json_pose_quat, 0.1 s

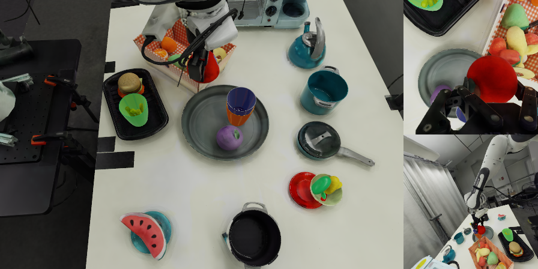R 605 -8 168, 3 10 -99, 40 91 10, 75. Camera 559 -465 692, 4 45 -89, 100 -9 0
{"arm": {"position": [0.605, -0.008, 0.168], "rotation": [0.007, 0.205, 0.977, 0.052], "gripper": 0.075}}

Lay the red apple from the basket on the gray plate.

{"arm": {"position": [0.606, -0.055, 0.164], "rotation": [-0.005, 0.180, 0.983, 0.014], "gripper": 0.036}}
